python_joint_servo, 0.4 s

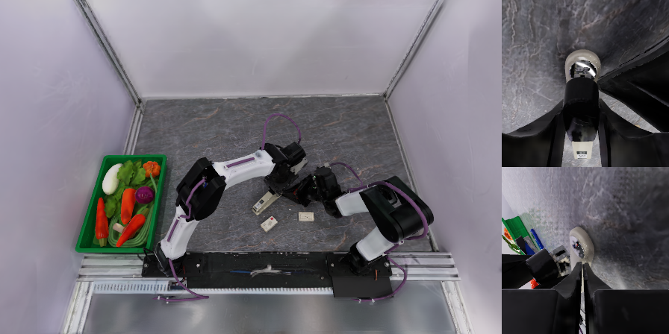R joints 25 92 20 32 -18 75, 258 -84 22, 52 60 -61, -40 -46 -79, 0. L joints -53 125 98 -50 -1 -6, 263 -48 37, 16 -18 -97, -73 -68 0, 27. Camera -162 16 963, 49 3 -87, 0 -100 -3
right.servo_j([0.444, 1.608, 0.349, 0.550, -0.307, 1.302])
right.gripper.move(0.000)
left.servo_j([-0.922, 2.177, 1.704, -0.873, -0.022, -0.108])
left.gripper.move(0.027)

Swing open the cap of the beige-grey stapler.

right.servo_j([0.460, 1.715, 0.348, 0.659, -0.279, 1.316])
left.servo_j([-0.922, 2.180, 1.706, -0.875, -0.016, -0.103])
left.gripper.move(0.000)
